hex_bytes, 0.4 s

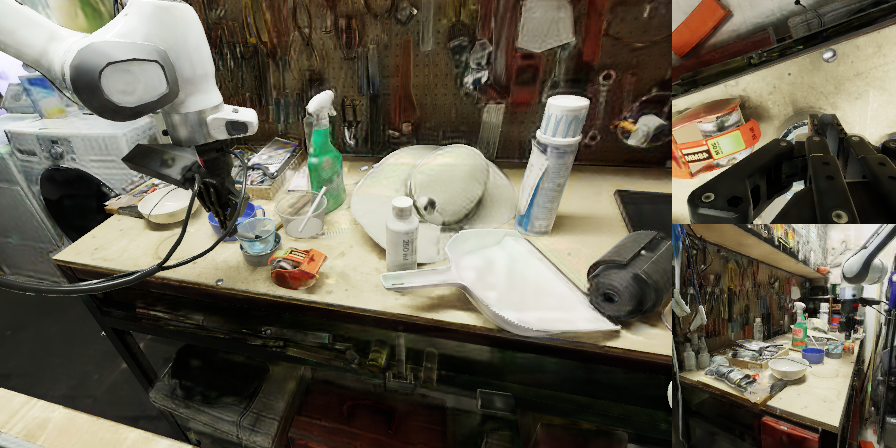R -219 341 511, 0 100 -2, -81 1 58, 9. Camera 447, -4 56 83, 100 8 0

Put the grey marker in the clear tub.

8018008048067FC806FFD
